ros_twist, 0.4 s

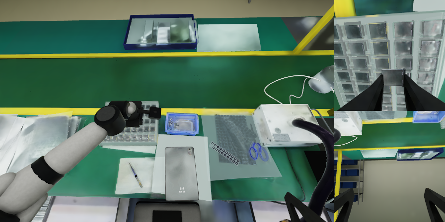R 279 -262 380, 79 -3 -61, 5 100 1, 89. L 547 113 97, 9 -8 -99, -100 2 -10, 24. Camera 298 -26 652, 47 3 -88, 1 -100 -3

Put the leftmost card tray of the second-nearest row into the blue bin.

right_twist: {linear: {x: 0.000, y: 0.000, z: 0.000}, angular: {x: 0.00, y: 0.00, z: 0.00}}
right_gripper: {position: 0.089}
left_twist: {linear: {x: 0.016, y: -0.149, z: -0.001}, angular: {x: -0.06, y: -0.10, z: -0.04}}
left_gripper: {position: 0.021}
